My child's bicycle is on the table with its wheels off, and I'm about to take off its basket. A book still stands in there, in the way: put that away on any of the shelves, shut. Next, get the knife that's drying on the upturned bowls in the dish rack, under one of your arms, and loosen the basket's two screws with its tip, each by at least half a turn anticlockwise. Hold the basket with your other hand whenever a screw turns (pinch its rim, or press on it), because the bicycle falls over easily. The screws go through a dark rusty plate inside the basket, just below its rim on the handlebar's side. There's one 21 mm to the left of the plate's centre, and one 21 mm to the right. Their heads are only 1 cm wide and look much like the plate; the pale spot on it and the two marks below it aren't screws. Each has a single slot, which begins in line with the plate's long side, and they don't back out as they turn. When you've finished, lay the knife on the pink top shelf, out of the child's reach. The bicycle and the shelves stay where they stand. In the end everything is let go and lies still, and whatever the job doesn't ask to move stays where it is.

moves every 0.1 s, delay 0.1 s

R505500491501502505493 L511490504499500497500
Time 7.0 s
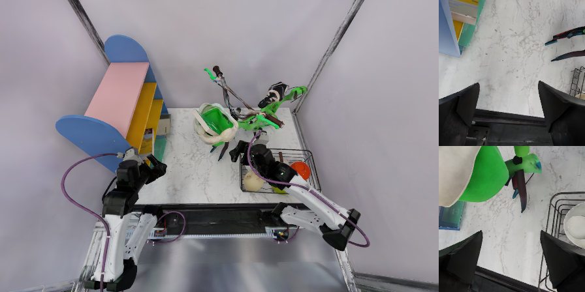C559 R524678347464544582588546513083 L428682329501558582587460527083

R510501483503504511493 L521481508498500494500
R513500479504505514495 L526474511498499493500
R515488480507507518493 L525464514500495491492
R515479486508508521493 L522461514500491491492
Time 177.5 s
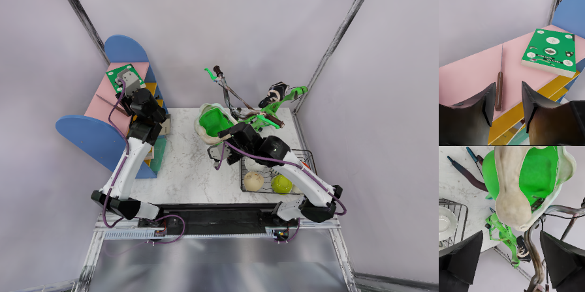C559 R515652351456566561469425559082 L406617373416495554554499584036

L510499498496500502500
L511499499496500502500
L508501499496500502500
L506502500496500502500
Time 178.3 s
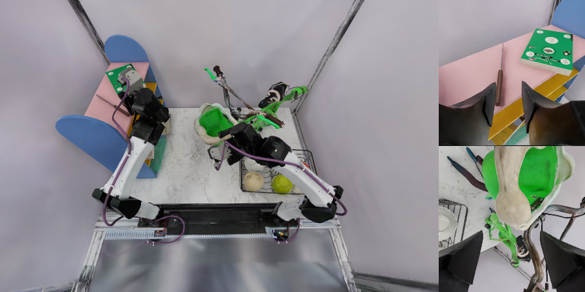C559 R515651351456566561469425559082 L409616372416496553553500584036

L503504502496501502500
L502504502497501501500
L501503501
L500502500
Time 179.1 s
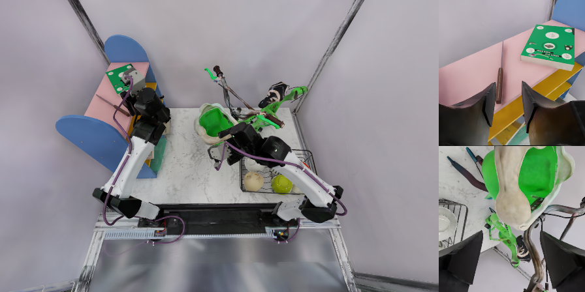C559 R515651351456566561469425559082 L410617372416497554554505584036

hold
hold
hold
hold
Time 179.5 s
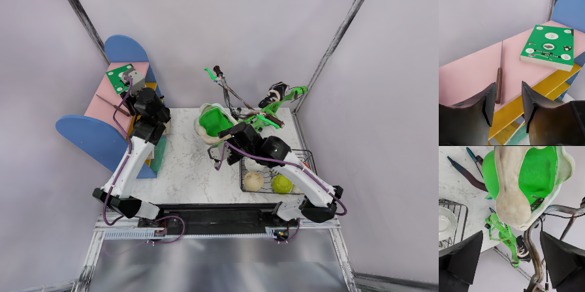C559 R515652351456566561469425559082 L410617372416497554554504584036

hold
hold
hold
hold
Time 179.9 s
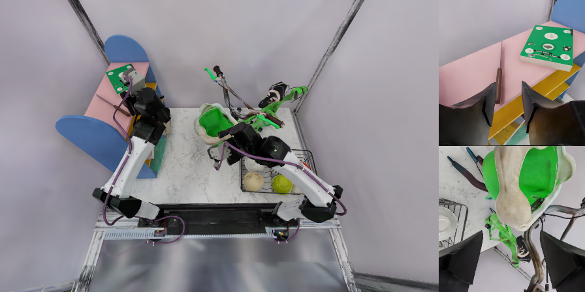C559 R515652351456566561469425559082 L410617372416496554554504584036

hold
hold
hold
hold
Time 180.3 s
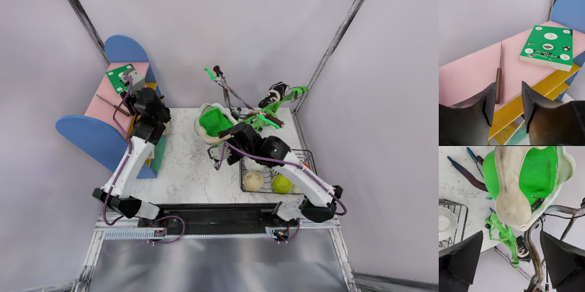C559 R515652351456566561469425559082 L410617372416496555555504584036

hold
hold
hold
hold
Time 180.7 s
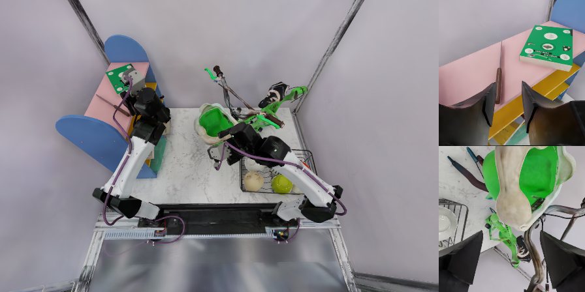C559 R515652351456566561469425559082 L410617372416496555555504584036

done
